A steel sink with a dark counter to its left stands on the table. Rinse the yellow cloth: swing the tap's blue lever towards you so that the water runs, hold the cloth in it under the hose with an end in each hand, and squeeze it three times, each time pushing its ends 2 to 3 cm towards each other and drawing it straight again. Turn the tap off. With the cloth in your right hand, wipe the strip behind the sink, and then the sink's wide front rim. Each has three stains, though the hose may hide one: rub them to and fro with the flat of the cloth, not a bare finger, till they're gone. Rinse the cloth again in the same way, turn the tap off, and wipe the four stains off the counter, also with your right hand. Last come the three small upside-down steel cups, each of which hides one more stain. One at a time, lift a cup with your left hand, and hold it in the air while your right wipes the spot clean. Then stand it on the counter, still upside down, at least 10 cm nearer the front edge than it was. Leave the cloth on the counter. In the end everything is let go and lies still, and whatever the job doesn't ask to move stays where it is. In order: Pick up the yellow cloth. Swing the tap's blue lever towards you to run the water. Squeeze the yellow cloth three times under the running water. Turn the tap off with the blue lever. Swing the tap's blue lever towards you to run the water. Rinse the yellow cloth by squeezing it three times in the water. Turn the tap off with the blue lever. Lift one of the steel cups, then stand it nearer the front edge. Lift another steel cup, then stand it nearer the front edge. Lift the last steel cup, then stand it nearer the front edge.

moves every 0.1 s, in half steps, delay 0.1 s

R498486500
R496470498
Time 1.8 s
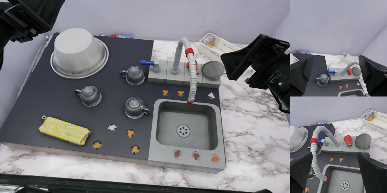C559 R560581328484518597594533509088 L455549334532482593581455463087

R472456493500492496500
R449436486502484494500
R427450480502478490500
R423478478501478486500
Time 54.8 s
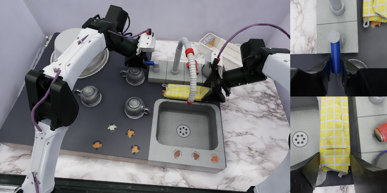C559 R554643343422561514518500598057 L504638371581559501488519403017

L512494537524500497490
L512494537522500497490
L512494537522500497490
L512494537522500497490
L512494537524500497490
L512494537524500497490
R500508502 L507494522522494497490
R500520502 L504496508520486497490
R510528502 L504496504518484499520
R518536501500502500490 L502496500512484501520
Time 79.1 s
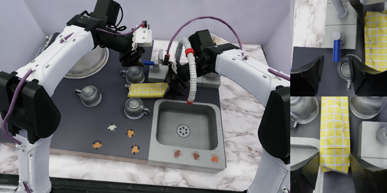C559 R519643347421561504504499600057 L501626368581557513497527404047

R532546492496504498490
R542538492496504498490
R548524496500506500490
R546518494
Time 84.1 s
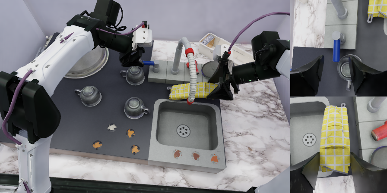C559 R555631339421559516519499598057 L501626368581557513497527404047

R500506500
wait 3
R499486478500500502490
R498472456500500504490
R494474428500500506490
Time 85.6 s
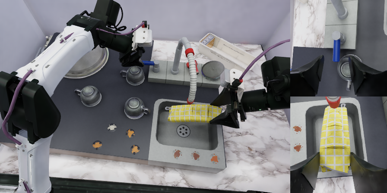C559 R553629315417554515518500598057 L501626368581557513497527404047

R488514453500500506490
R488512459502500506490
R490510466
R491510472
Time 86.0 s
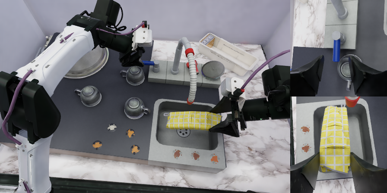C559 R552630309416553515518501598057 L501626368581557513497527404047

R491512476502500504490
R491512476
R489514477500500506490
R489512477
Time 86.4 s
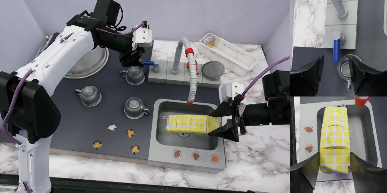C559 R551631306416551515518500598057 L501626368581557513497527404047

R491510482
R493508488
R496508490
R496510492
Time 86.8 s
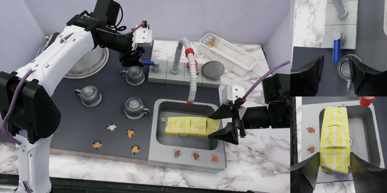C559 R550631304415550516518500598057 L501626368581557513497527404047

R496510490
R496510490
R496508492
R498502496
hold
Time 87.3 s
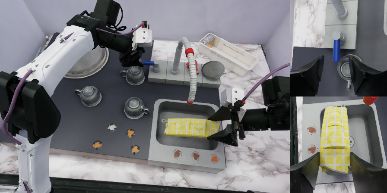C559 R550632303415550516518500598057 L501626368581557513497527404047

hold
hold
hold
R507498488500504498490
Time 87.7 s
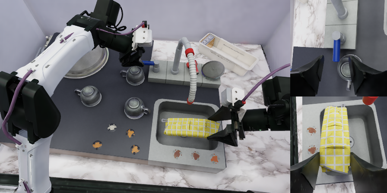C559 R550632303415549516519500598057 L501626368581557513497527404047

R515496475498510496490
R528490453498520492490
R539488434495530488490
R539492434489528489490
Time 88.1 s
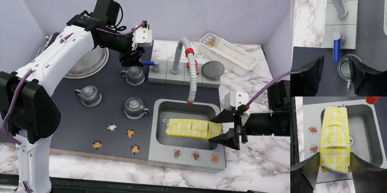C559 R552630300416549522523496597057 L501626368581557513497527404047

R542514426483530483490
R544534428477530481490
R539544438477526483490
R530548452479518483490
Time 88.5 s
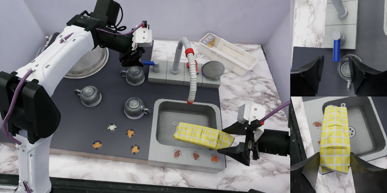C559 R557629292422552535538495592057 L501626368581557513497527404047

R520554467481508485490
R517560475483506485490
R519554481485506485490
R520538491491504484490
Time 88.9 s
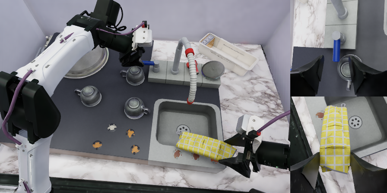C559 R558635286425556535543500590057 L501626368581557513497527404047

R518528499495504486490
R518530501495502486490
R516532501493502486490
R516532501495502486490
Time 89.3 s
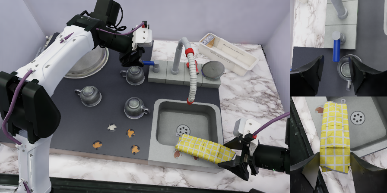C559 R558638285426558535544501590057 L501626368581557513497527404047

R516532503495502488490
R514532501495502488490
R514526501495502488490
R514518501497502488490
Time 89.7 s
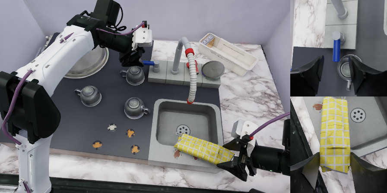C559 R559641285427558536544501590057 L501626368581557513497527404047

R514514501497500488490
R514514501495500488490
R514514499495500488490
R514514499495500488490
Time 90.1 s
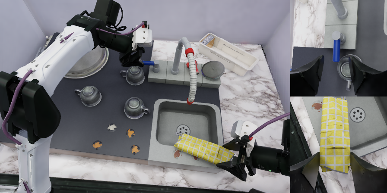C559 R559641286428559536545500590057 L501626368581557513497527404047

R512510499498500490490
R508508500498500494490
R506504500
hold
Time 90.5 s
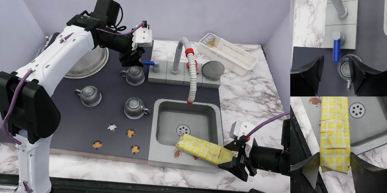C559 R560643286430562536545499589057 L501626368581557513497527404047

hold
hold
hold
hold
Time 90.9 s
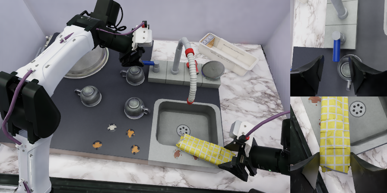C559 R560643286430563535545500589057 L501626368581557513497527404047

hold
R498496500
hold
hold
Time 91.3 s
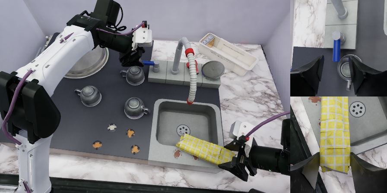C559 R560643286430563535544499590057 L501626368581557513497527404047

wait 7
R498506502
R498516500
R496522500
R494528500
R488528499
R486524499
R484520499
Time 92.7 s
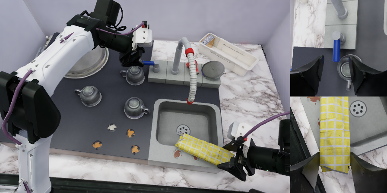C559 R560645286430563534543499590057 L501626368581557513497527404048

R486518501
R484518501496506500490
R486520501496508498490
R486520503496508498490
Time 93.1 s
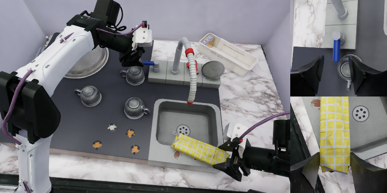C559 R557645286429561534542499591057 L501626368581557513497527404048

R488520505496510496490
R486520507496510496490
R486520509496512496490
R487520511498512496490
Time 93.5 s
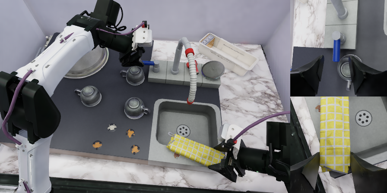C559 R553645285428561533541499591057 L501626368581557513497527404048

R489518513498514496490
R487516515500514496490
R487516517500514496490
R485516517500514496490
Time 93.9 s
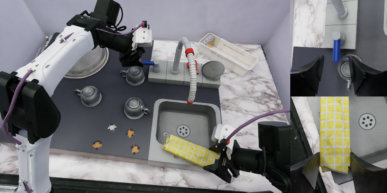C559 R549646284428561532541500591057 L501626368581557513497527404048

R485516519502514496490
R485514521502516498490
R485512523504516498490
R483512523504516498490
